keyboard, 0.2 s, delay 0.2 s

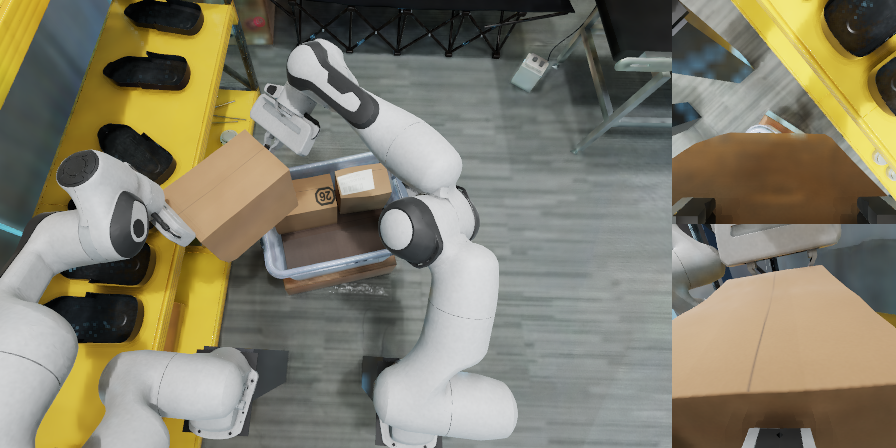R -170 809 488, -55 48 -68, -69 20 70, 0. L -374 785 295, 9 99 9, -72 1 70, 70. Camera 1120, 0 94 33, 100 0 0

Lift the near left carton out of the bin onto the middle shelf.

R> a21 r4 s19 k2 q1 l3 L> a20 r3 s21 i2 l1
